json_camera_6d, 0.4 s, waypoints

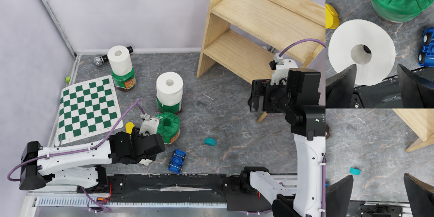R 331 -29 713, -2 -34 94, 100 -7 0, 77. L -64 152 858, 19 -14 97, 95 29 -14, 60. Camera 951, -3 -49 -87
{"right": {"position": [0.331, -0.029, 0.713], "rotation": [-0.061, -0.939, -0.337, 0.998, -0.065, 0.002], "gripper": 0.077}, "left": {"position": [-0.064, 0.152, 0.858], "rotation": [0.265, -0.947, -0.184, 0.946, 0.292, -0.142], "gripper": 0.060}}

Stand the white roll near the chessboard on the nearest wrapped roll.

{"right": {"position": [0.331, -0.029, 0.713], "rotation": [-0.062, -0.939, -0.337, 0.998, -0.066, 0.001], "gripper": 0.077}, "left": {"position": [-0.047, 0.159, 0.884], "rotation": [0.270, -0.944, -0.189, 0.934, 0.305, -0.185], "gripper": 0.059}}
